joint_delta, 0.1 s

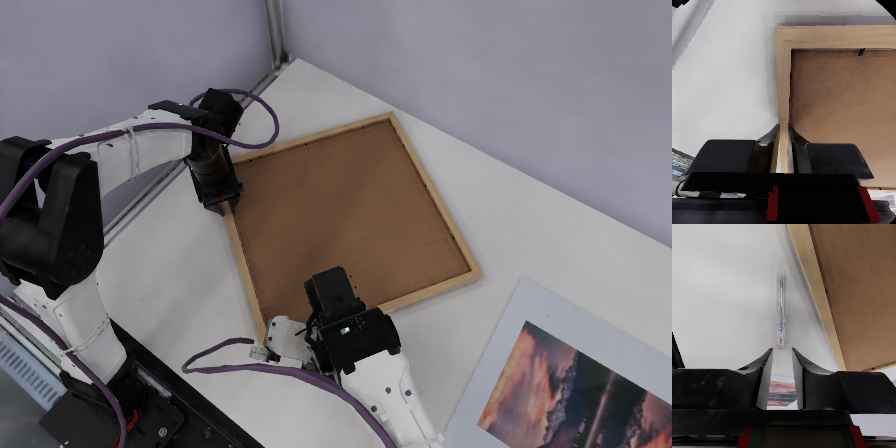R joints 55 120 96 -59 -4 -58, 245 28 58, 0 15 -99, 92 40 6, 31. L joints 14 112 78 -48 -8 -40, 354 401 26, 10 18 -98, 82 -58 -2, 15. Camera 137 -6 756, 37 26 -89, 57 -82 0

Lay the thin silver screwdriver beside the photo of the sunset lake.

R499547503519499516501 L505509489501518493485
